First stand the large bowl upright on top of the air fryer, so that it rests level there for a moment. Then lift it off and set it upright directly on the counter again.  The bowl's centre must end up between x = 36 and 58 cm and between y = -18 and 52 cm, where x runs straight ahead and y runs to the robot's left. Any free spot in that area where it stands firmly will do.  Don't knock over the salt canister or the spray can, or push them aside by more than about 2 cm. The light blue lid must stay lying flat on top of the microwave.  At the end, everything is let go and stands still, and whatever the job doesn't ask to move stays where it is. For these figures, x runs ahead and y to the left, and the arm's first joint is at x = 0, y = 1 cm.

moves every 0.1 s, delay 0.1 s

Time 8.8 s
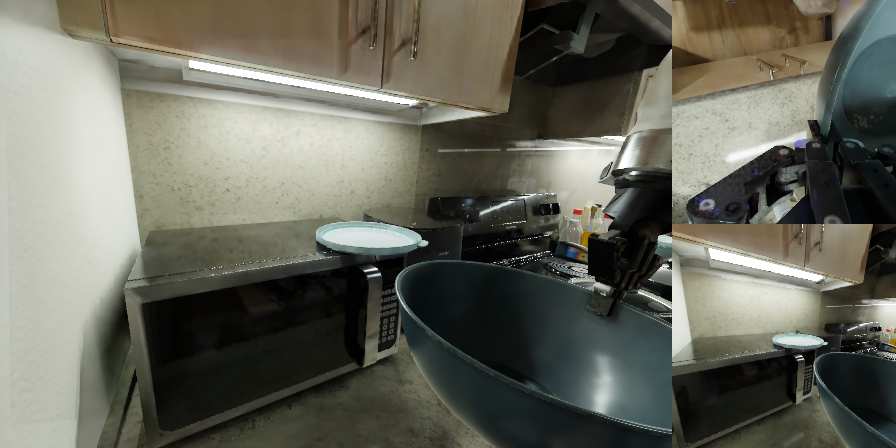C513 R593544331473596490409471470006e651461226

R541446529502517497494
R534457527501516497494
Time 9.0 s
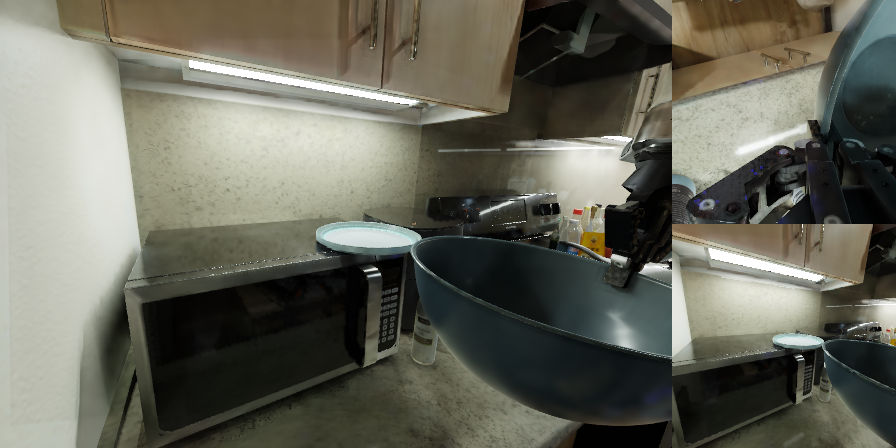C513 R599536335472596492408471475006e650461225

R528466524501514497494
R519479518500510496494
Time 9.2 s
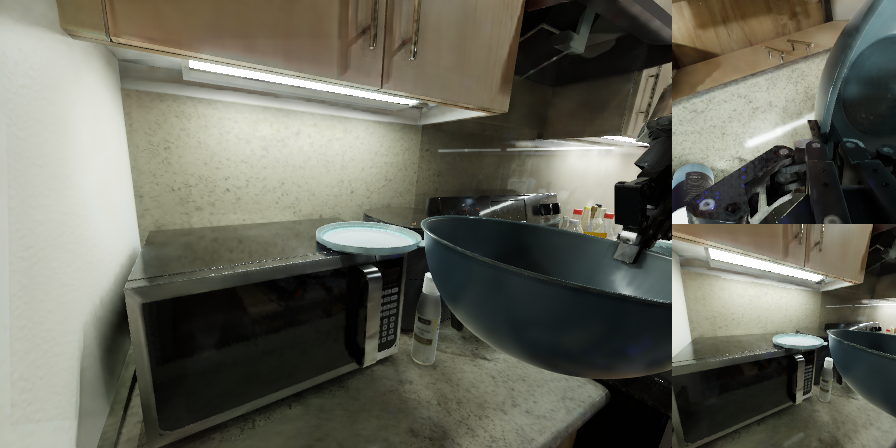C513 R602531337471596495406470481006e650462224

R513488514500508496494
R509495512500506496494
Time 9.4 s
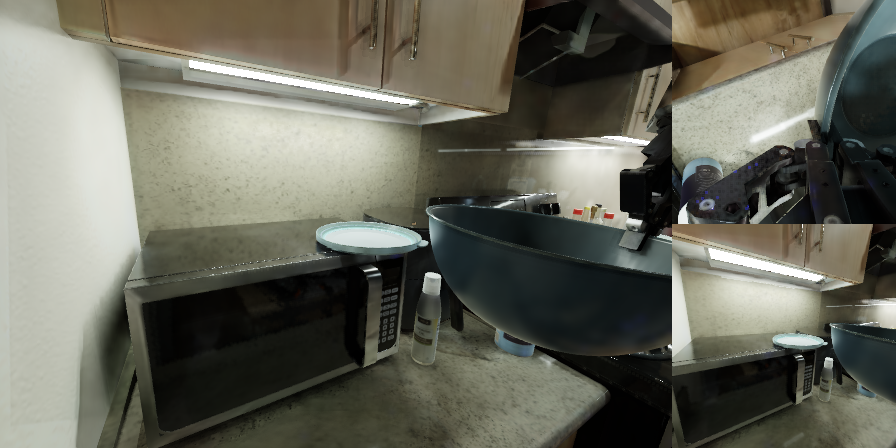C513 R604528338471596495406471483006e649462224

R508497511500505496494
R508497510500504496494
